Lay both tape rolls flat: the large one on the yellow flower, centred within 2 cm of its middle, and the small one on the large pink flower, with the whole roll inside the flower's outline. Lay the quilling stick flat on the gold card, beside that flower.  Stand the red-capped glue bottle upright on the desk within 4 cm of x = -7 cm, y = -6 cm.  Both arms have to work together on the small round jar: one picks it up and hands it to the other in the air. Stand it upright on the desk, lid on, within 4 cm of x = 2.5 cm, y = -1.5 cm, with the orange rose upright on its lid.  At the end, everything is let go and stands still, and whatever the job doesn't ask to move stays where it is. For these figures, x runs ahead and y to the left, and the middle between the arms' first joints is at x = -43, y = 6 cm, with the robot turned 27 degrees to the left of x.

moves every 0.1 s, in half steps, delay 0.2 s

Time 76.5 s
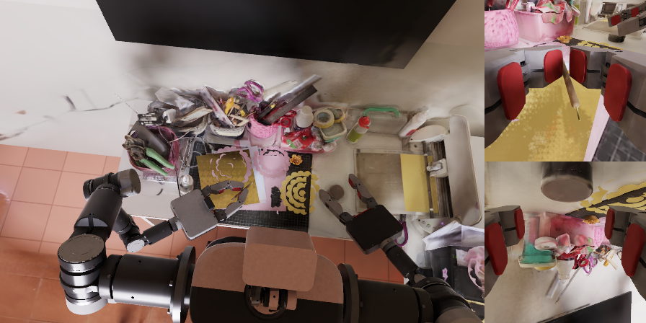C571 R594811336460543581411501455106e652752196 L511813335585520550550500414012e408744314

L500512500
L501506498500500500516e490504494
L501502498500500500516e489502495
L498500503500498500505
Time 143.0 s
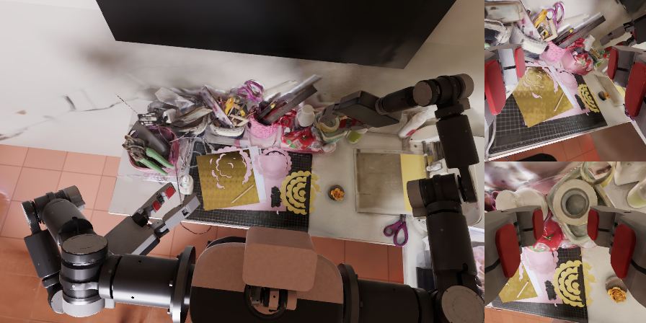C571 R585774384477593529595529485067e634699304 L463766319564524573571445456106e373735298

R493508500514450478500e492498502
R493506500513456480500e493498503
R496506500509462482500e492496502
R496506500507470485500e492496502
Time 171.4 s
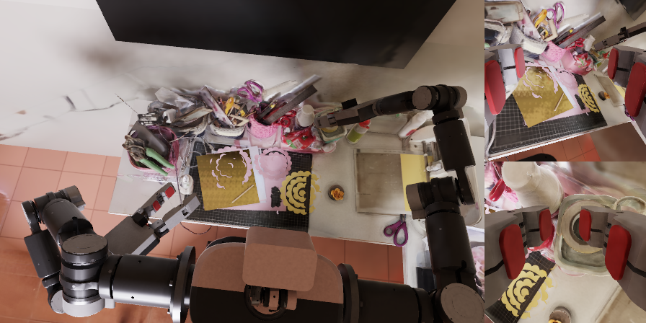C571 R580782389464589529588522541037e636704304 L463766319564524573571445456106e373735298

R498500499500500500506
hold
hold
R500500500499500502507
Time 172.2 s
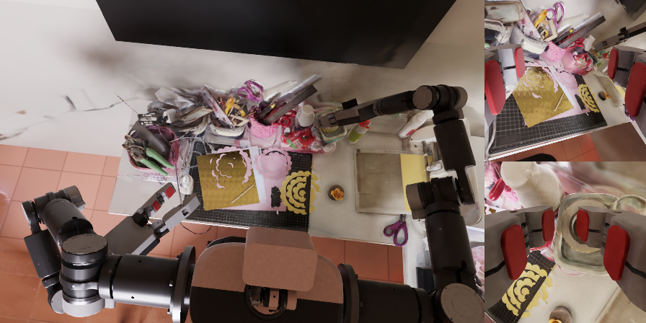C571 R580782388464589528588523541041e636704304 L463766319564524573571445456106e373735298

hold
R500500500500498500506
hold
hold
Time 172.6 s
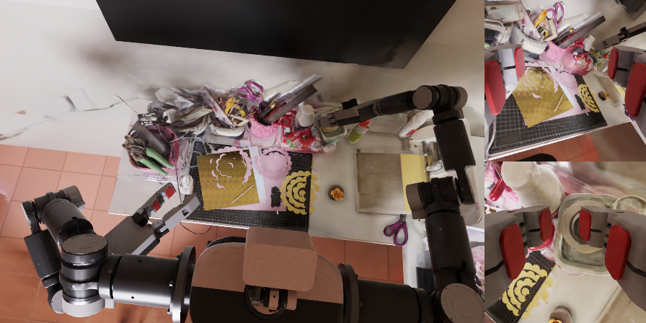C571 R580782388464589528588523542040e636704304 L463766319564524573571445456106e373735298

R500500500500500500506
hold
hold
hold
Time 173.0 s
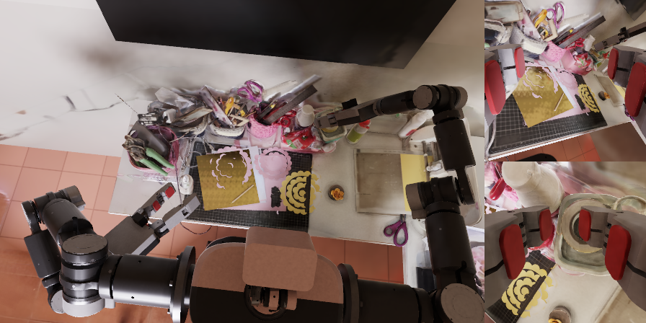C571 R580782388463589528588523542034e636704304 L463766319564524573571445456106e373735298

hold
hold
hold
hold
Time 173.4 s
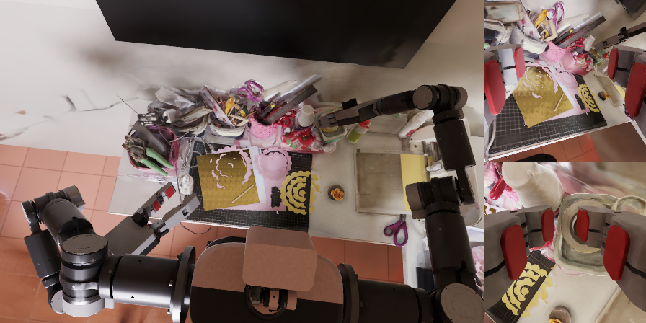C571 R580782388463589528588523542039e636704304 L463766319564524573571445456106e373735298

hold
hold
hold
hold
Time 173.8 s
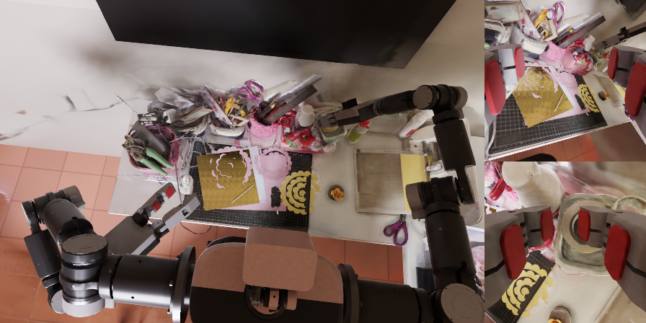C571 R580782388463589528588523542041e636704304 L463766319564524573571445456106e373735298

hold
R500500500500500500505
hold
hold
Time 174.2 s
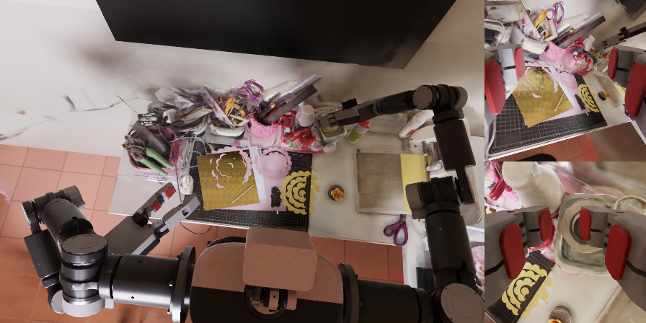C571 R580782388463589528588523542035e636704304 L463766319564524573571445456106e373735298

hold
hold
R500500500500500500505
hold
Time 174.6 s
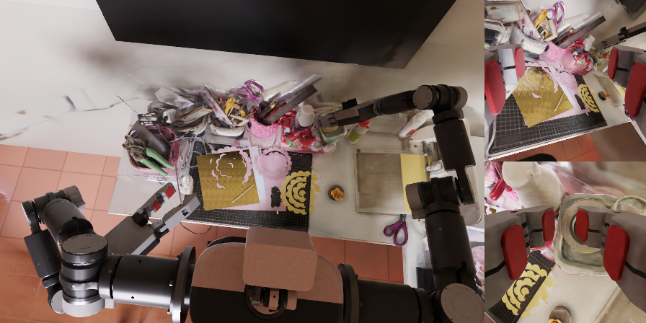C571 R580782388463589528588523542040e636704304 L463766319564524573571445456106e373735298

hold
R500500500500500500505
hold
hold
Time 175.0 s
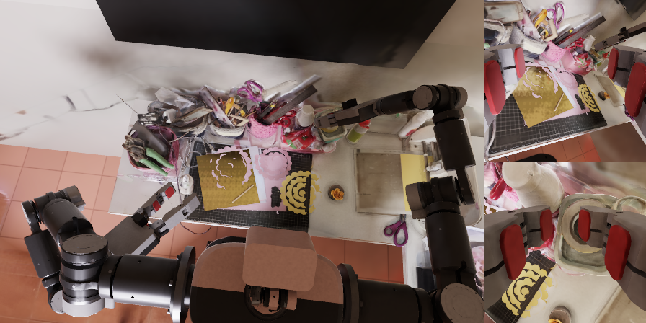C571 R580782388463589528588523542041e636704304 L463766319564524573571445456106e373735298

hold
hold
hold
hold
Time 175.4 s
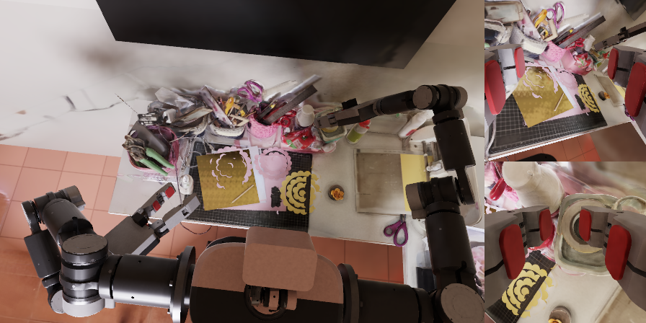C571 R580782388463589528588523542035e636704304 L463766319564524573571445456106e373735298

hold
hold
hold
hold
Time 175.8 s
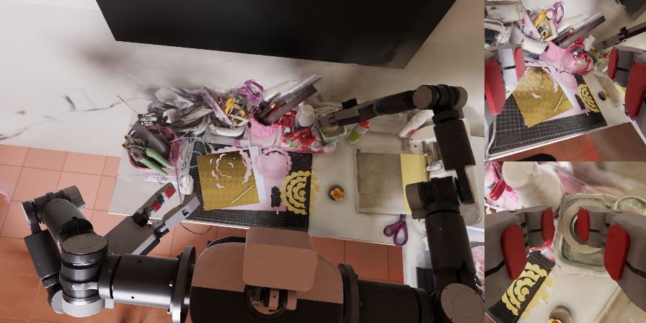C571 R580782388463589528588523542038e636704304 L463766319564524573571445456106e373735298

hold
hold
hold
hold
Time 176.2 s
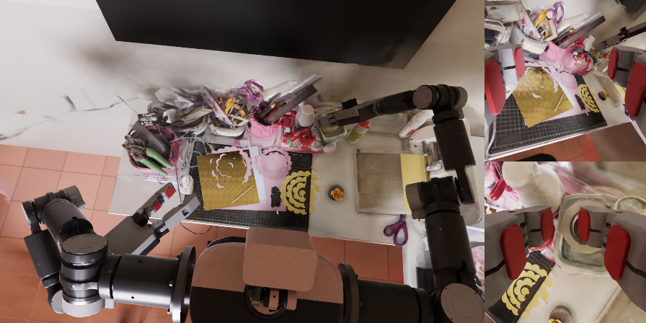C571 R580782388463589528588523542041e636704304 L463766319564524573571445456106e373735298

hold
hold
hold
hold
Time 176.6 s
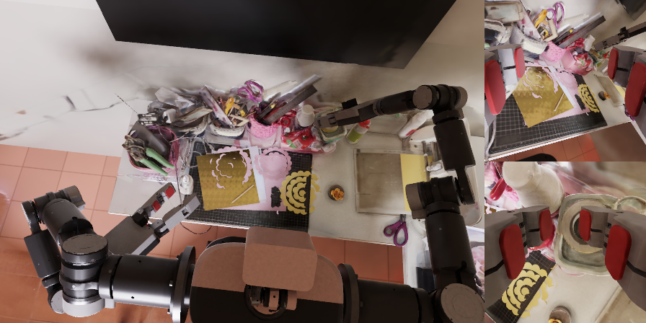C571 R580782388463589528588523542036e636704304 L463766319564524573571445456106e373735298

hold
hold
hold
R500500500500500500505
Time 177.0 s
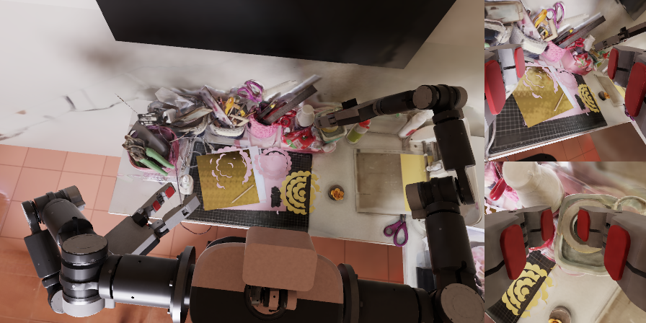C571 R580782388463589528588523542037e636704304 L463766319564524573571445456106e373735298

hold
hold
R500500500500500500506
hold
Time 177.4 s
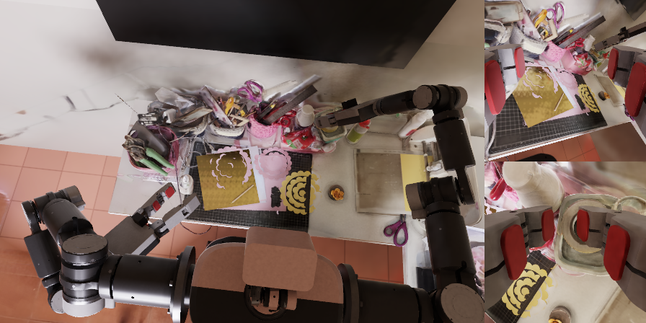C571 R580782388463589528588523542041e636704304 L463766319564524573571445456106e373735298

hold
R500500500500500500507
hold
hold
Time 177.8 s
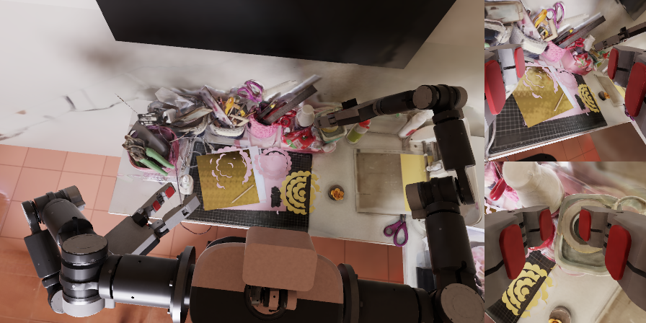C571 R580782388463589528588523542038e636704304 L463766319564524573571445456106e373735298

R500500500500500500508
hold
hold
R500500500500500500506
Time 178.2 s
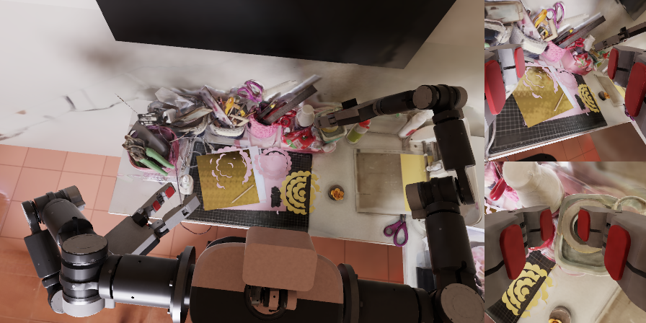C571 R580782388463589528588523542035e636704304 L463766319564524573571445456106e373735298

hold
hold
R500504500500500500506
R500508500
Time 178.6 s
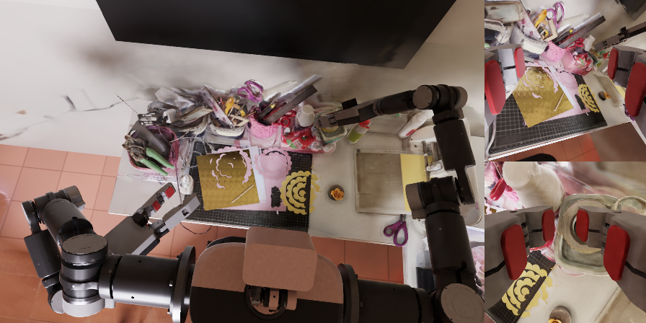C571 R580782388463589528588523542041e636704304 L463766319564524573571445456106e373735298

R500508500
R499508497
R498506499
R500506500
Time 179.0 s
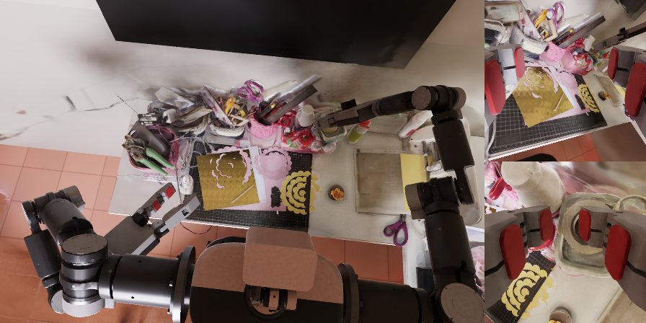C571 R579783388463588528588523542040e636705304 L463766319564524573571445456106e373735298

R500506500
R502506501
R500506500
R501504498
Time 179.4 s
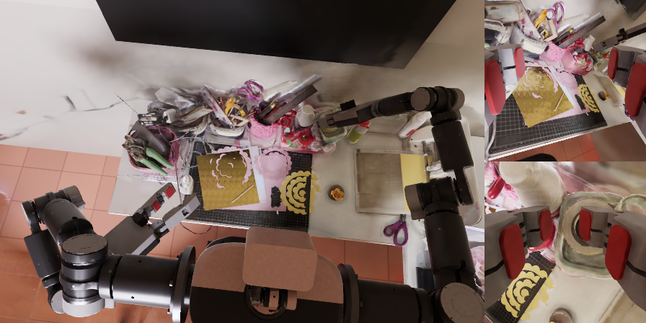C571 R579784388463588528588523542034e636706304 L463766319564524573571445456106e373735298

R501504498
R500504500
R500506500
R502506501
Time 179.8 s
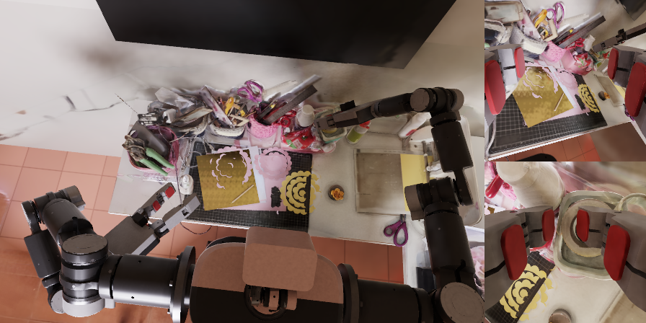C571 R579785388463588528588523542039e636706304 L463766319564524573571445456106e373735298

hold
R500504500
R500504500
R501504498
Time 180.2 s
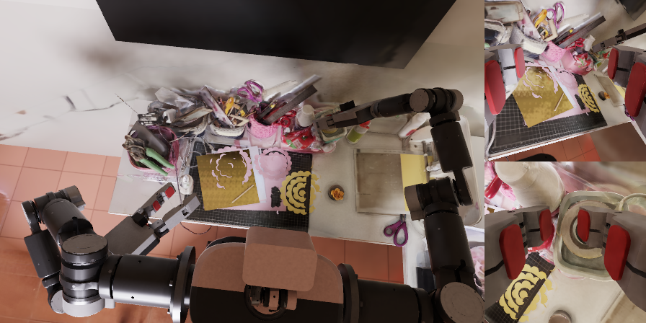C571 R579786389463588529588523542038e636707304 L463766319564524573571445456106e373735298

R501504498
hold
hold
hold
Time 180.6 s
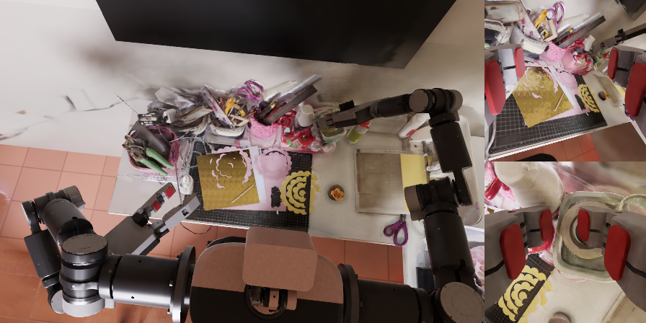C571 R579786389463588529587523543038e636707304 L463766319564524573571445456106e373735298

R501496498
R502490497
R502488497
R502490497
R502494497
R502496497
